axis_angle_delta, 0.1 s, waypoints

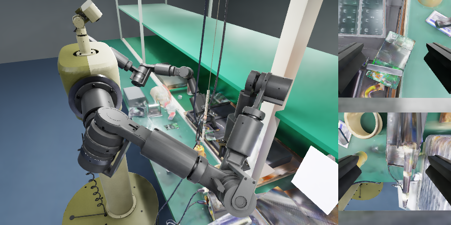R 394 -423 251, -2 0 -100, -3 -100 0, 78. L 547 -69 109, 8 -68 -73, -99 -13 1, 74. Camera 6 -803 828, 31 76 -56, 93 -38 0

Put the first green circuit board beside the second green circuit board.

left position: -0.4 -1.2 0.0; rotation: -0.20 -0.06 -0.98 3.9; gripper: 7.6
